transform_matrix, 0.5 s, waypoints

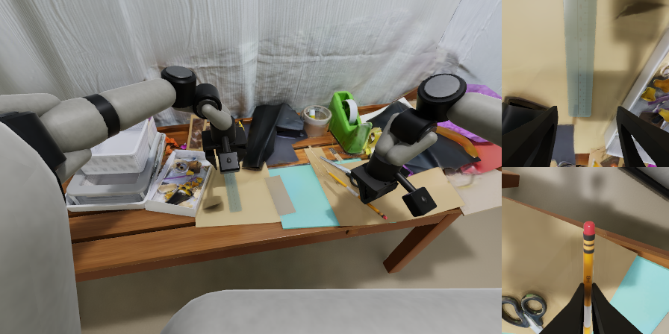R 408 -208 71, -1 0 -100, -47 88 1, 6. L 522 120 70, 0 1 -100, -19 98 1, 50. Base. Camera 65 59 527, 70 0 -72, -1 -100 0
right matrix: -0.883 -0.469 -0.011 0.408 -0.469 0.883 0.000 -0.208 0.010 0.006 -1.000 0.071; gripper: 0.006
left matrix: -0.981 -0.192 0.002 0.522 -0.192 0.981 0.009 0.120 -0.004 0.008 -1.000 0.070; gripper: 0.050
base: 0.000 0.000 0.000

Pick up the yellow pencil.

right matrix: -0.881 -0.474 -0.005 0.410 -0.474 0.881 0.006 -0.204 0.002 0.008 -1.000 0.072; gripper: 0.000
left matrix: -0.982 -0.187 0.001 0.533 -0.187 0.982 0.005 0.116 -0.002 0.005 -1.000 0.047
